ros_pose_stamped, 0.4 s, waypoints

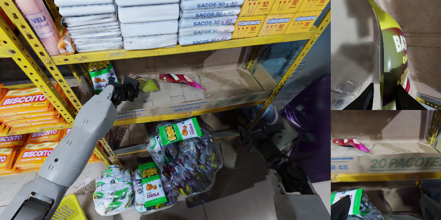R 495 -273 638, 97 17 -17, 18 -98 0, 84. L 736 195 614, 79 -28 -55, 48 -28 83, 26. Base. Camera 164 59 1182, 60 0 -80, 0 -100 0
right_pose: {position: {x: 0.4946, y: -0.2735, z: 0.6380}, orientation: {x: -0.763, y: -0.068, z: -0.641, w: 0.057}}
right_gripper: {position: 0.0843}
left_pose: {position: {x: 0.7364, y: 0.1951, z: 0.6136}, orientation: {x: 0.744, y: 0.469, z: 0.295, w: 0.373}}
left_gripper: {position: 0.0259}
base: {forward: 0.0000, left: 0.0000, turn_left: 0.000}

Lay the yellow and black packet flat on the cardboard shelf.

right_pose: {position: {x: 0.4946, y: -0.2734, z: 0.6377}, orientation: {x: -0.761, y: -0.066, z: -0.644, w: 0.053}}
right_gripper: {position: 0.0839}
left_pose: {position: {x: 0.7458, y: 0.1966, z: 0.6034}, orientation: {x: 0.744, y: 0.458, z: 0.299, w: 0.383}}
left_gripper: {position: 0.0222}
base: {forward: -0.0002, left: 0.0001, turn_left: 0.001}
